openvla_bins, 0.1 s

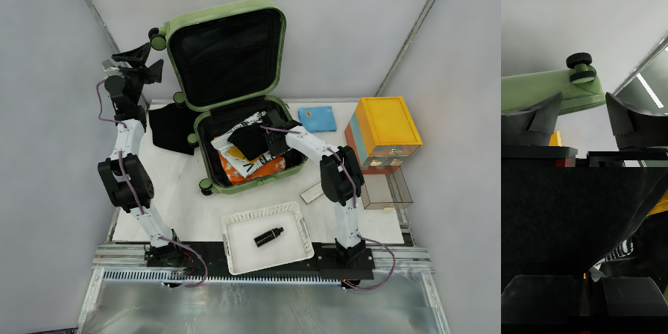R 105 -60 1056, -7 8 99, 95 -30 9, 0. L -323 -373 824, 18 -96 20, -11 -22 -97, 78. Camera 956, -3 -49 -87

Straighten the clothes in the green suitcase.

136 132 113 125 128 127 0 128 128 128 128 128 128 239
